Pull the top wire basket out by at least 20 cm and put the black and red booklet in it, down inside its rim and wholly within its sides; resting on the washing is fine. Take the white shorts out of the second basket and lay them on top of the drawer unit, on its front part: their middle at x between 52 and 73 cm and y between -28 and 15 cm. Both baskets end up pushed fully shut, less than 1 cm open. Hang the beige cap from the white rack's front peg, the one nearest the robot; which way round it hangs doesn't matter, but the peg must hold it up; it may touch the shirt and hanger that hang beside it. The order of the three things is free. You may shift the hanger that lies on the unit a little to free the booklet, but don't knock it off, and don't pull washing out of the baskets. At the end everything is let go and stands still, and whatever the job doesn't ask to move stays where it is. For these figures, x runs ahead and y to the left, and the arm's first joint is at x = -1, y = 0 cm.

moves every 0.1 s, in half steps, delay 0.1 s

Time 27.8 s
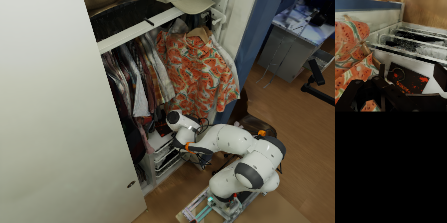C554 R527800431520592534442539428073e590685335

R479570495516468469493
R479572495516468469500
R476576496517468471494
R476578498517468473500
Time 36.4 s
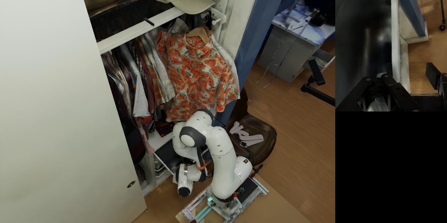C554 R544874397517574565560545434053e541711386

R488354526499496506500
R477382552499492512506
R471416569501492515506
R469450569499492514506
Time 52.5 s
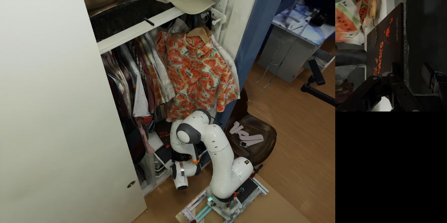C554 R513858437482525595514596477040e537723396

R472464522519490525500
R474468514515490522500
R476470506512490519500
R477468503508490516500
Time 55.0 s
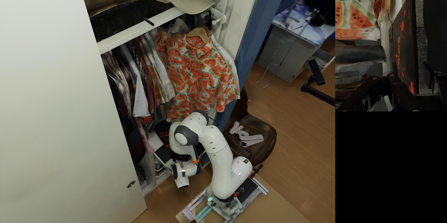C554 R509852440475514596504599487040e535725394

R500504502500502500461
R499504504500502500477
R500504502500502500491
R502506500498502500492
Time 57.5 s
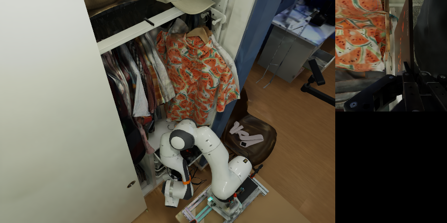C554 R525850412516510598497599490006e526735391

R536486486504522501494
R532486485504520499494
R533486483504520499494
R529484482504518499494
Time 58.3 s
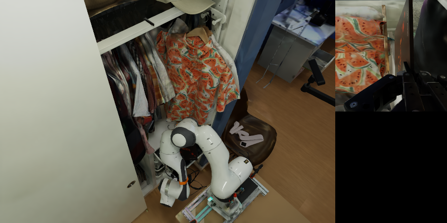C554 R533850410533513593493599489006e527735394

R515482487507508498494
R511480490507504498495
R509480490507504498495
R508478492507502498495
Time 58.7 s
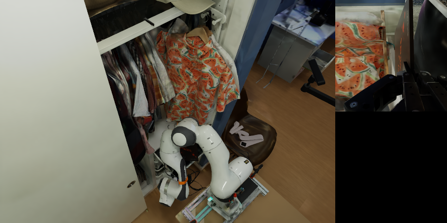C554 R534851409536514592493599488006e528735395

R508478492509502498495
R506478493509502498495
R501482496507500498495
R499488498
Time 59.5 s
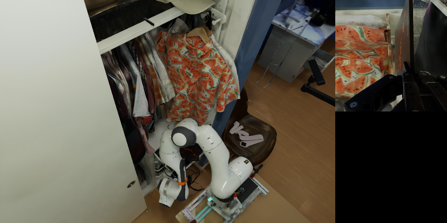C554 R535848408538511592493599491006e528735394

hold
hold
hold
hold
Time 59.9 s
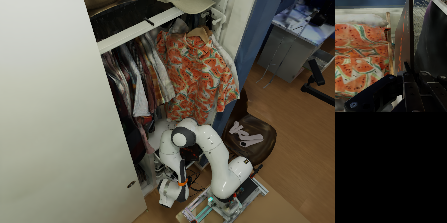C554 R535848408537511592494599491006e527735394

hold
R505502503496500499495
R507504504494500499495
R513510507483502496495
R518514511472502495495
R525520516460502494495
R527516523450502494495
R514508545456498495495
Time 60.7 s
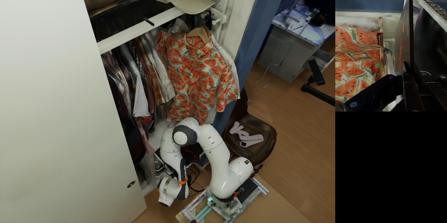C554 R537852407541519589496598481006e530734396

R503500563465496500495
R487494577479494503495
R476496581486492505495e553444501
R470498581492490506495e538456497
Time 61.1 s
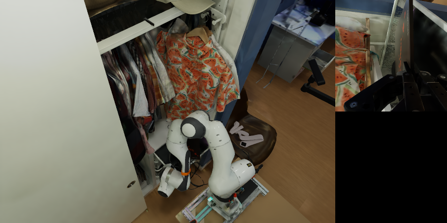C554 R538854415544532584495594467006e541727402

R465502584494490507495
R461506583496492509495
R461512583497494512495
R465522578500496518495
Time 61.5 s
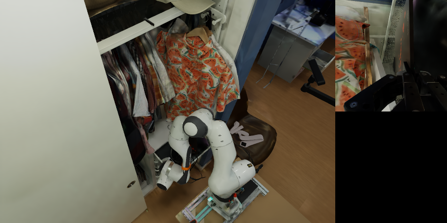C554 R533855426541534585491594467006e544724402

R468530571500496525495
R480542549501496529495
R489554528501496531495
R498564510501496531495
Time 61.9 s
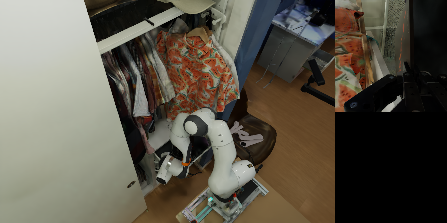C554 R529858435537535586481593470006e545725404

R500572498501496531495e494540523
R500556498499496522495e494532517
R496538499499496514495
R488538499490496514514
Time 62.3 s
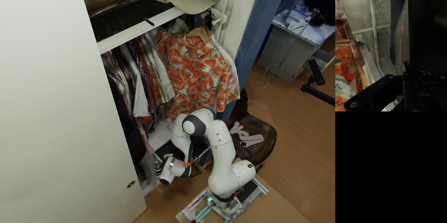C554 R531864436533537587470592472006e545729407

R484548496485496519507
R481560493480496524519
R485562494477496525509
R486542480481496518512
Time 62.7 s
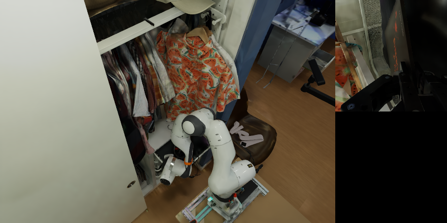C554 R529868435531542585465588469019e545729407

R500500500500500500500
R500500500
R501496504
hold
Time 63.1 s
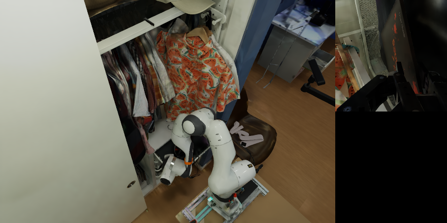C554 R529869434531543585464588468026e545729407

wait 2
R499504496497500503500
R498506491495498505500
R494512482487498513500
R492518473478496521500
R490518465475496527500
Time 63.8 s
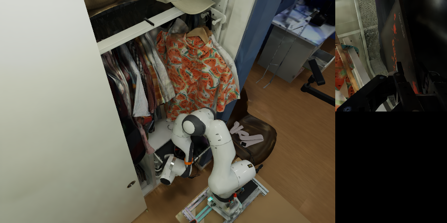C554 R529870433530545584463587467026e546729407

R491508463477494527500
R491492461483494520500
R492478457487492513500
R491462463485484501500
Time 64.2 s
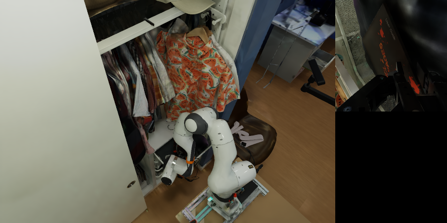C554 R527874428526556579455579459026e549728408

R493450469484478490500
R500438482478474480500
R507430489476470473500
R511424497473468469500
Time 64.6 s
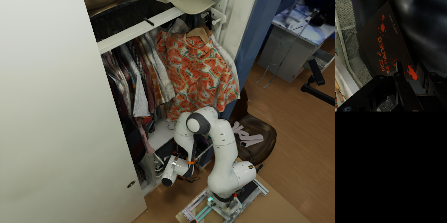C554 R524871423522560577462578450026e550723406

R515420497473466467500
R517436498481474477500
R517454498489482487500
R518472494494490492500
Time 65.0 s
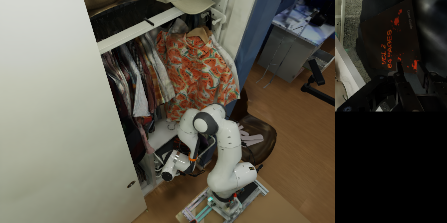C554 R524863423522565572479576438026e556713401

R514484491495492495500e512472476
R511488490495494497500e511478482
R508488494495494497500
R509486498
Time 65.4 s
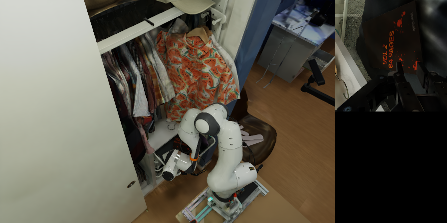C554 R525862422521566572482575436026e557710399

R508486502
R505488503
R504494501
hold
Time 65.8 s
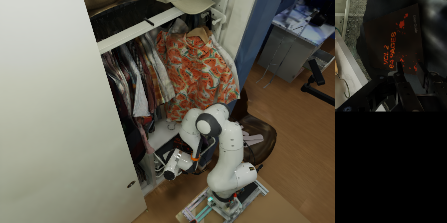C554 R526860423520567572484575435026e559708397

R499504498
R496506499
R496506499
R498506500
R498506500
R498506500
R498506500
R498506500
R501504494499498498500
R505504489497496495500
R513502470491490487500
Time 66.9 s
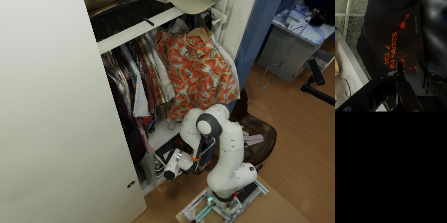C554 R526859422520567572484575435026e559707396

R523500454486484482500
R536496435481478475500
R547488427480472471500
R551480424479470468500
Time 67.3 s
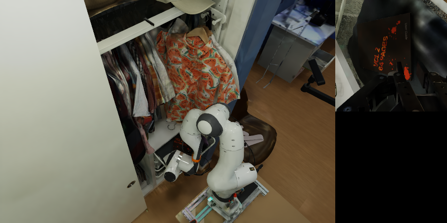C554 R529861415522571567496570428026e559707396

R553472426479466468500
R553472433481466467500
R556474438481466467500
R558482446481466467500e504460439
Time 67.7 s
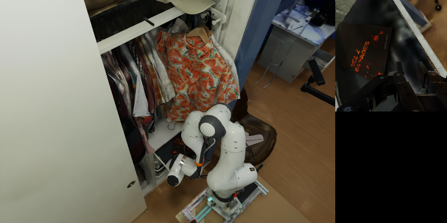C554 R535861402525576561519558420026e560703392

R557492452479466466500e501468453
R557500458481466469500
R555506462481466469500
R546526470484472473500
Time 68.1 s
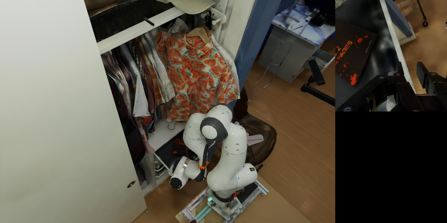C554 R543861394528579555540542419026e560701389

R536546478489478479500
R520574484493484486500
R509596490496488491500
R499592494499494496500
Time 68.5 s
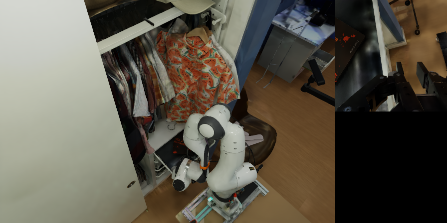C554 R549866391531579553552532421026e558705393

R487580503503496503500
R478564515509496506500
R470542530514494512500
R466526539517494514500
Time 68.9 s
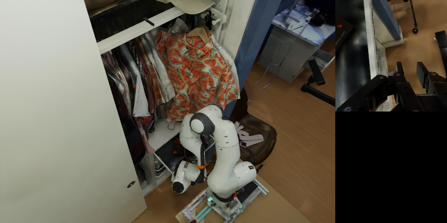C554 R548876391531579553554531422026e553717402

R451518556522492520506e459518490
R442516568527490523506e456518485
R449512560524490520506
R438514569528488521505
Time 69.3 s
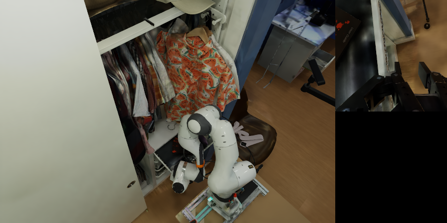C554 R543879397524577559552541425032e550720403

R433516574527488523505
R433518572527488523500
R430520578529490526500
R425520581531490526500
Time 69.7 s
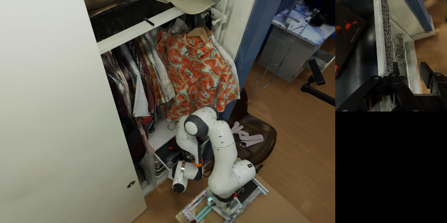C554 R536880406515572568551553432037e547722403

R430518576527490525500
R426518577529488526508
R423518580529488526508
R429516573527488525508
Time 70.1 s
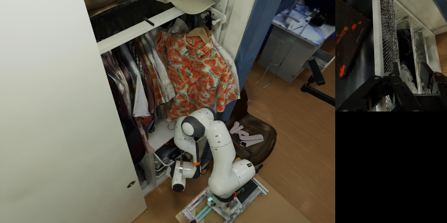C554 R528882416506565576546565440041e544727405

R423514578529488526505
R421514578530486528500e451548488
R430512569527488525500e452546486
R431506565524488520500
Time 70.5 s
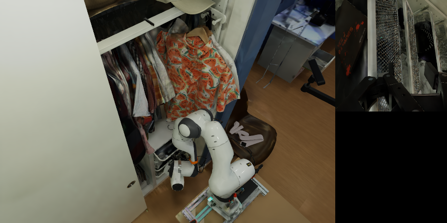C554 R520884426498557582541576449049e541733406

R435502556519490517500
R446498545515490514500
R451494542512490511500
R456494537510490509500
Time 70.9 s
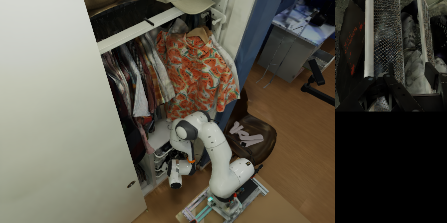C554 R514885432494551586538581455050e538736405

R459492533508492508500
R465494526507492506500
R465494525505492505500
R467496525505490503500
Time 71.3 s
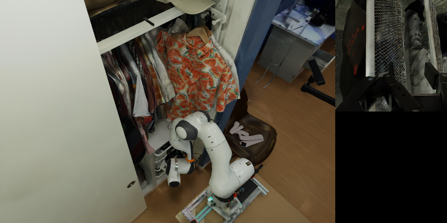C554 R511884436493549587536582456050e538737406

R467496525503490503500
R465496526503490503500
R465494526504490501500
R468494523504490501500
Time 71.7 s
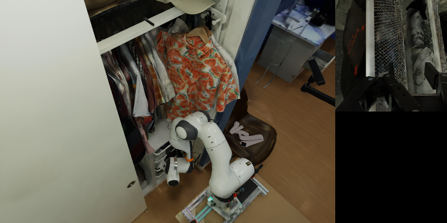C554 R509884437493549587535583456050e538737406

R472494520504490501500
R476494515504490501500
R480496514504490501500
R481496512504490501500
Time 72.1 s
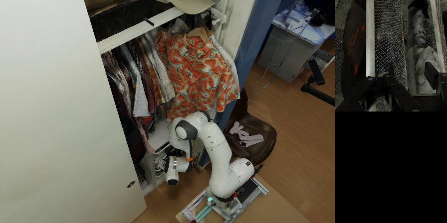C554 R508884439493549587535583456050e538737406

R481496512504490501500
R481496510504492501500
R484496506504494501500
R489496502
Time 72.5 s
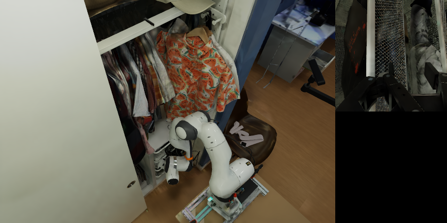C554 R506884440490548587536583458050e538737406

R492496498
R496496499
hold
R501496502
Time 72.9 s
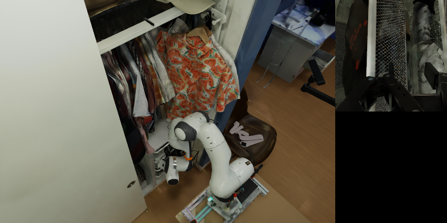C554 R505884440489548587537583459049e537737405

R501496502
R501496502
R501496502
R501496502
R501496502
R501496502
R501496502
R518504484
R536514463
R540544460500500500507
R540576454498500500507
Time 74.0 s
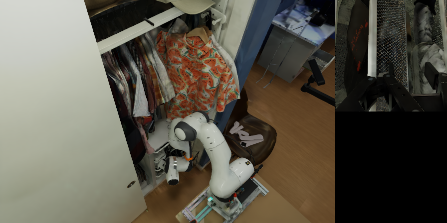C554 R506884440489547588536584460050e536738405

R537596458498500500507
R528614468498500500508
R520626478499500498507
R514632485499500498507
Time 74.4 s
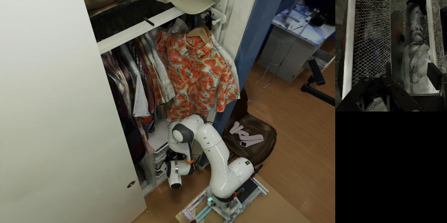C554 R509892436488546588535585460060e534745406

R513608487
R511608488499502498506e475602492
R511610488498500500507e478602489
R507608489498500500506
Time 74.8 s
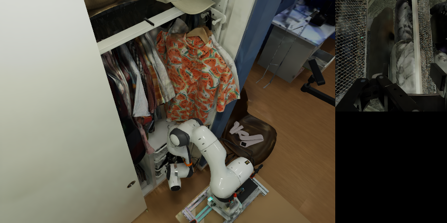C554 R509905437488545588535585461067e531758406

R496602499
R487592511
R481584520495500497500
R479578526493500494500
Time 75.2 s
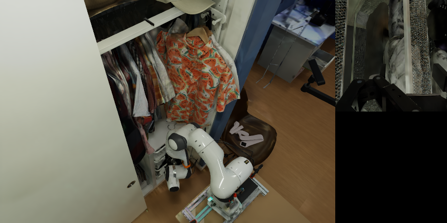C554 R506914440487544589533586462070e529768405

R488574514492500492500
R498574501490498489500
R507574489490498489500e495550488
R514574485491498487500e495550486
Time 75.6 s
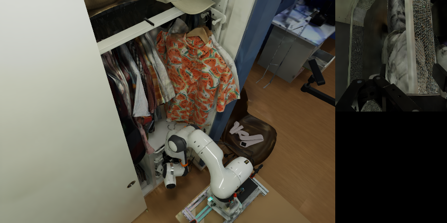C554 R501920446488545589533586461070e530773405

R517564481490498489500
R519552480492500490500
R537540459486500482500
R555532441477500476500
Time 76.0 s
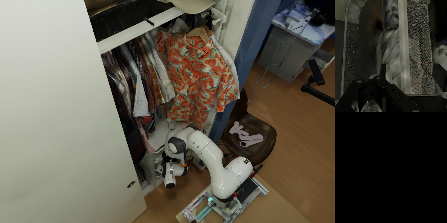C554 R500924447487546588534585460070e529776404

R574524423470500470500
R587512414467502467500
R598502409470504470500
R606500400470504472500e502450507
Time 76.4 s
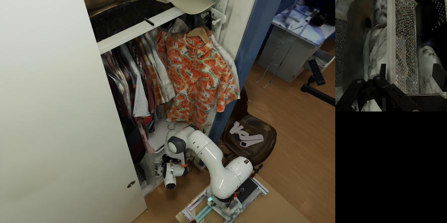C554 R503926441490554583542578454070e529774404

R601504407475504475500e501462504
R606508400477504476500
R609508397477504476500
R601510405479504478500
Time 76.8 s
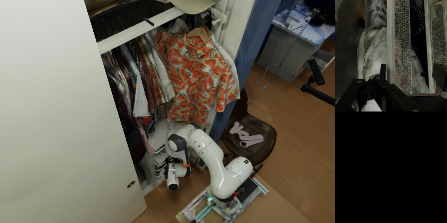C554 R511925432494561579548571448070e529768405

R605508400479506478500
R607508396479506478500
R600508403480506479500
R603508397479506478500
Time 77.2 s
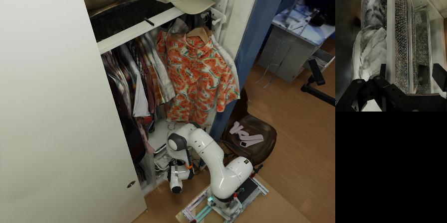C554 R520925423497566575552565445070e529766405

R606508394479506478500
R598508402480506481500
R601508397478506480500
R604506392478506480500
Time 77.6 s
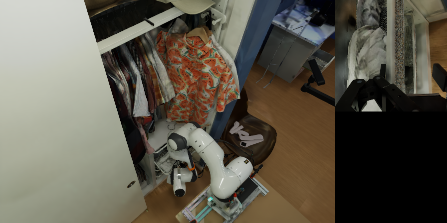C554 R528925415501570572555560441070e529765405

R596506400480506481500e495500495
R600504395478506480500e493502494
R603504391478506480500
R592504399480506483500
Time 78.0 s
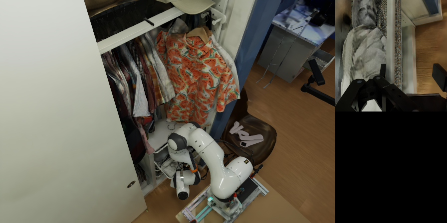C554 R536925406505573568558553438070e529765405

R576504417483506486500
R559504436486506488500
R545492451488504489500
R539478460491502487500
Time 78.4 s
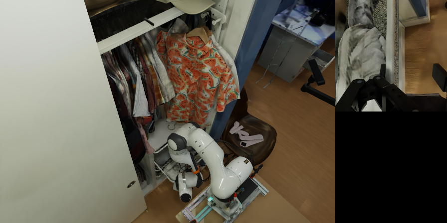C554 R542925400507576565560548436070e529765404

R531442466488492483500
R525406473487484478500
R514386483486474474500
R503378495486468472500
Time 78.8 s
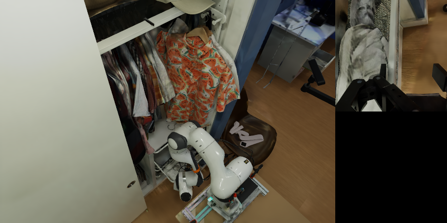C554 R542920399508577563565544438070e529759404

R494408501487462470505
R488440505487460468505
R488472505488458466508
R486494505488458466500
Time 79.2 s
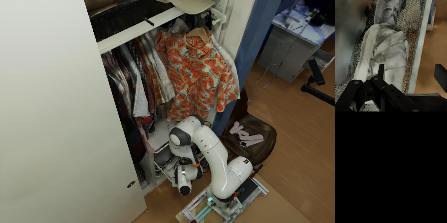C554 R537907404505579561580533451075e530744402

R484506506486458466507
R477512511485458468500
R487512503488470474500
R489512503489472477500
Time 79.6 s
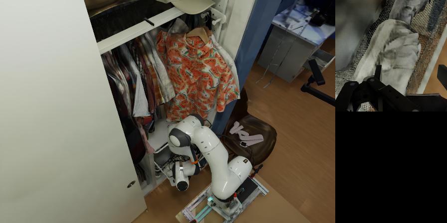C554 R531907408503581559593520468082e530740400

R492510498489472479500
R494510499489472479500
R499508494490480483500
R502508492491482486507
